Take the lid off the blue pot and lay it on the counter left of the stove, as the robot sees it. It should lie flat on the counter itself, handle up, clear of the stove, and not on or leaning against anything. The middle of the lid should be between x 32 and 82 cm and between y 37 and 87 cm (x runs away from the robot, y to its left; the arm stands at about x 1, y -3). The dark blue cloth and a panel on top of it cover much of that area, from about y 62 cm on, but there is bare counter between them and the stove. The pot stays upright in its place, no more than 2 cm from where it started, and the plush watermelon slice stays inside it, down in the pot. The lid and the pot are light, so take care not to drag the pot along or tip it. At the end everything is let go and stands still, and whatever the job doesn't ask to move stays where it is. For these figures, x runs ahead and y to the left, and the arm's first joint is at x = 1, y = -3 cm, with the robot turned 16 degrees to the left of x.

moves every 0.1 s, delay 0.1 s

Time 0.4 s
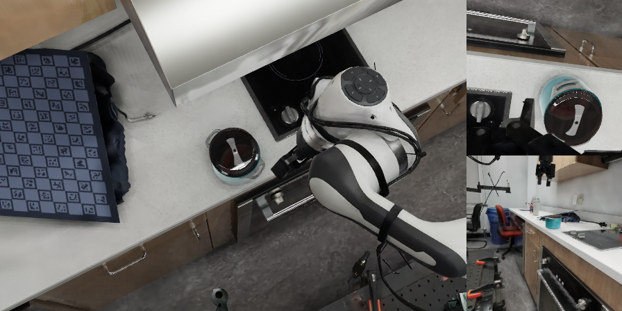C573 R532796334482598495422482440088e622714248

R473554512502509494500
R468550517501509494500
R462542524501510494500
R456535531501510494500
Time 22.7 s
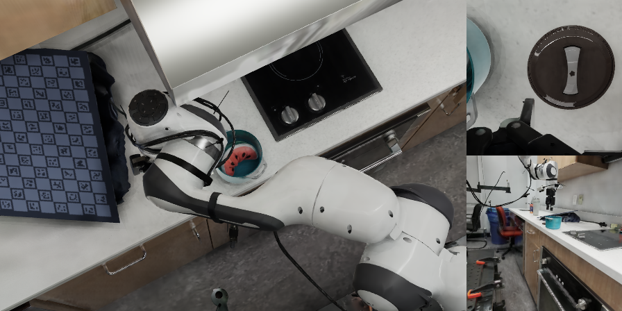C573 R466831344500600499407499464088e570748287

done
